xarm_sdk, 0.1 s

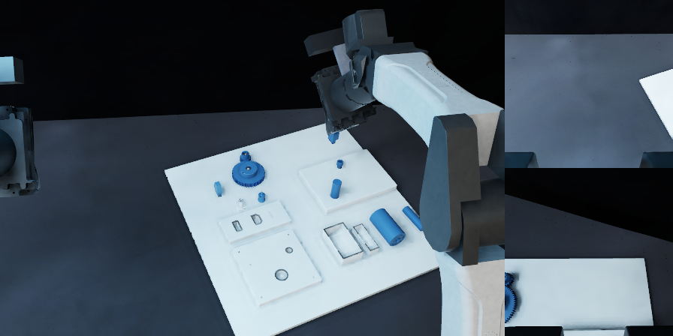R 529 -211 116, 62 17 -77, 29 -96 3, 9. L 340 244 227, 74 -3 -67, -3 -100 1, 23. Camera -119 3 709, 69 -8 -72, -10 -99 1
right.set_servo_cartesian([528.9, -210.8, 116.1, 178.1, -40.0, 18.4])
right.set_gripper_position(106)
left.set_servo_cartesian([340.5, 243.7, 227.1, 179.4, -47.7, -1.3])
left.set_gripper_position(264)

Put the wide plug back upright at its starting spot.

right.set_servo_cartesian([558.3, -235.1, 102.3, 179.8, -39.8, 19.2])
right.set_gripper_position(0)
left.set_servo_cartesian([340.5, 244.0, 227.2, 179.6, -47.7, -1.4])
